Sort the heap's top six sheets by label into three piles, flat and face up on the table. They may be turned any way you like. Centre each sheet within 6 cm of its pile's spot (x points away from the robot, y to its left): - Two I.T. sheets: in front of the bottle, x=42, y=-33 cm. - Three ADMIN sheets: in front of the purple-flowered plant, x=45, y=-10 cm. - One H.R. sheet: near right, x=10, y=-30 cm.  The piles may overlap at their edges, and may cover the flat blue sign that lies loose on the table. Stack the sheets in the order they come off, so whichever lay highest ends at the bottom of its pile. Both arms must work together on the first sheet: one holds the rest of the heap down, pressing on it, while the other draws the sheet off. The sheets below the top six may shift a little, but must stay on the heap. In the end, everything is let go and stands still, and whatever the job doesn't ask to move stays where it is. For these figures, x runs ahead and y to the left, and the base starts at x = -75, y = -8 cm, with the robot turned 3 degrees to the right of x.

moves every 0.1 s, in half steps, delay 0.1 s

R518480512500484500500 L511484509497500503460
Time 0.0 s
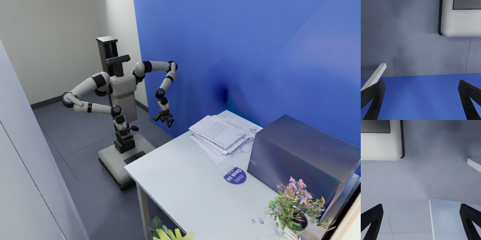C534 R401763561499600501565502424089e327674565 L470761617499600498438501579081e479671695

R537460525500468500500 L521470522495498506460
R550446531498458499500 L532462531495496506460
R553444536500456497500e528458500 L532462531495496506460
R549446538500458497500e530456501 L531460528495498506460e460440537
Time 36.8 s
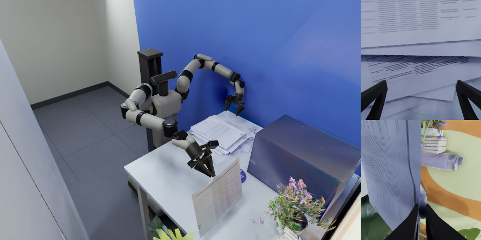C534 R532668396558552437535414462008e441651491 L582706578468590471433500575086e530644649

R551546454496502499493 L497478500
R535534467 L500488497
R511538499503500503493 L500488497
R487532515505500504493 L500488497
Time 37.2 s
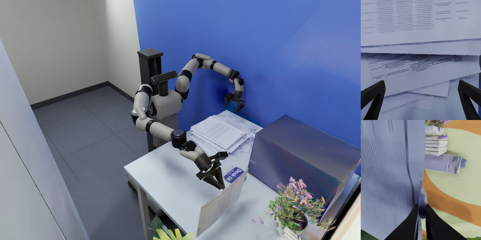C534 R538675393559551437535414462008e446655489 L582705579468590472434500575086e528644649

R462526531505502507493 L500488497
R444516540505504507493 L500492497
R448502535e431482511 L501494498
R445498532500504503493e433484515
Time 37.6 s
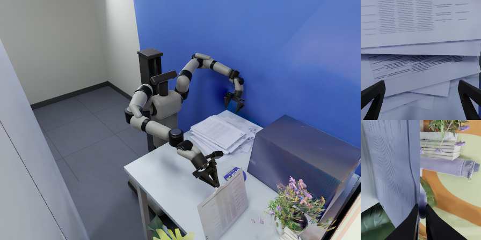C534 R531678401557555439537416460008e436653491 L582704578469590471434501575086e528643649

R441514540503504505493
R438520547505504507493 Le498490493
R456508526 Le498488493
R458512525502502504493 L500506503
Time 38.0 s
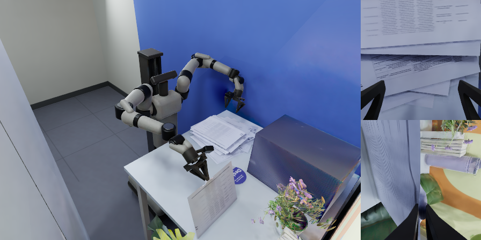C534 R522680410556557440539418458008e425649495 L582703578469591472434501575086e528643649

R452524536503502505493 L500508503
R442532548506502508493
R456526531506504505493
R460530527505504504493
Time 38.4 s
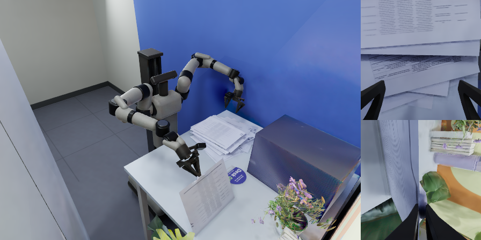C534 R515684417554561442541421455008e418647499 L582704578468590472434500575086e528642649

R458540533503502505493
R453552542506502508493
R462532521503504505493
R478540508503504505493
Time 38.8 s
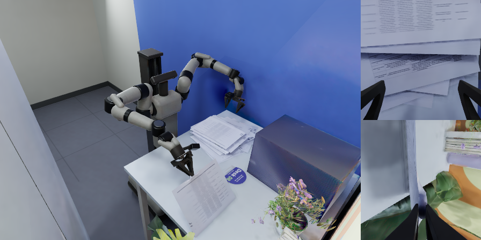C534 R509691424552565444544424452008e413647502 L582704578469591471434501575086e528642649

R487560503505502507493
R488586505510502510493
R491570505509502508493
R498564499506500508493
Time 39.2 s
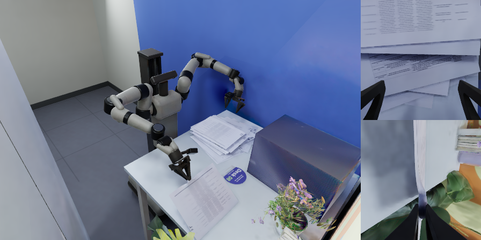C534 R508703425549569447546428449008e414649501 L582704578469591471434501575086e528642649

R500570490505500507493
R503584490506502508493 Le498490493
R503590484508502509493 Le498488493
R515582479508500509493 L499504502
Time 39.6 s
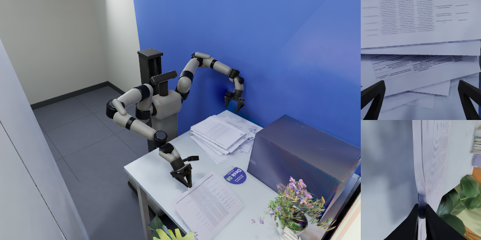C534 R509716423546573450549432445008e418653496 L582703578469591471434501575086e528641648

R509558479505502507493 L497506503
R517552483505500507493e524534473 L500500500
R522552474503500505493e530540470
R512542482503500505531
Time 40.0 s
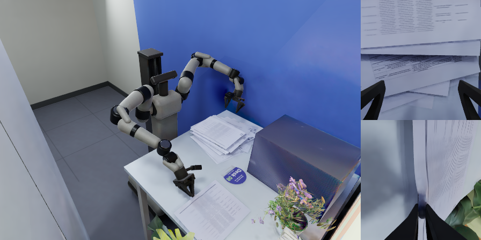C534 R514724418545574451549433444010e422658492 L582704578468590471434501575086e528641648

R497536497505500507531
R494514501502500504525
R496506499500500503506
R493506499
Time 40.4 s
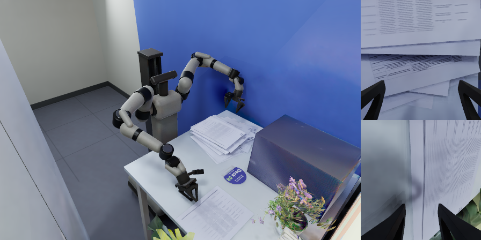C534 R514727418544576452550435443038e424660490 L582704578468591471434501575086e528641648

R494506498
R496506499
R488484508
R480466518
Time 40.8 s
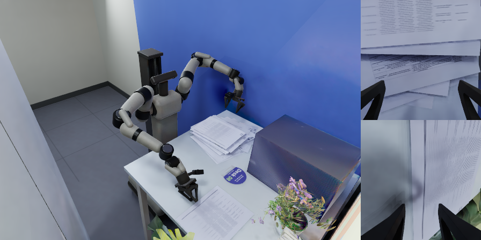C534 R513727418543577452551436443038e423659491 L582704578468590471434501575086e528641648

R486464514
R489464507
R491474508
R491474508
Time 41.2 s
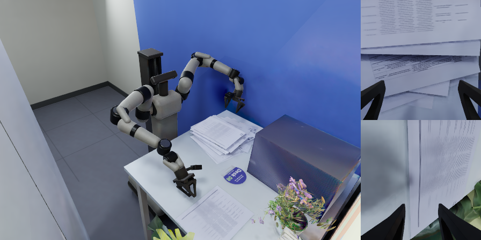C534 R511720420543576452552435444038e421656493 L582704578469590471434501575086e528641648

R493474505
R495478506
R496484505 Le498490493
R496486505 Le498490493
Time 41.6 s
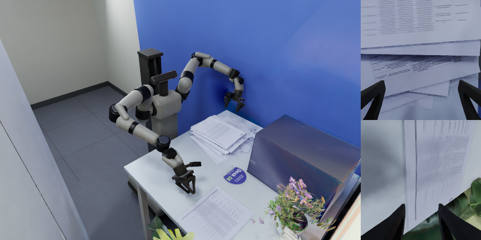C534 R510716421543576452552435444038e419654495 L582703578469591471434501575086e527640648

R496488505 L500504503
R498488506 L500504503
R497488503
R497488503
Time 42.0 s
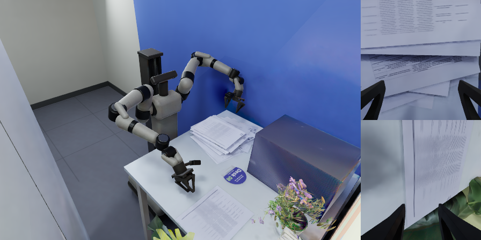C534 R510714421543576452552435444038e419654495 L582703578469590471434501575086e527639647

R499490504
R500494503
R500496503
hold
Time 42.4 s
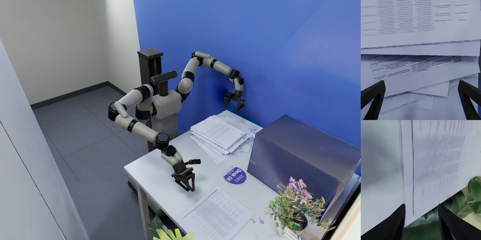C534 R510713422543576452552435444038e418653496 L582704578468590472434500575086e528639647

hold
hold
hold
hold
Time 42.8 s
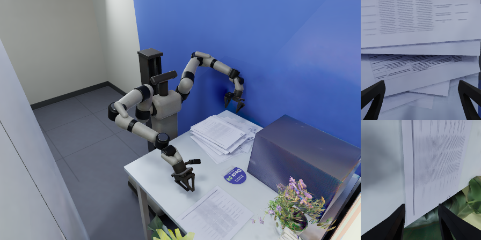C534 R509713422543576452551435444038e418653496 L582704578468590471434501575086e527639647

hold
R510492529501486506500
R518484556500474513500
R519482546498476512500
R517486545498476512500
R517490558499472514500
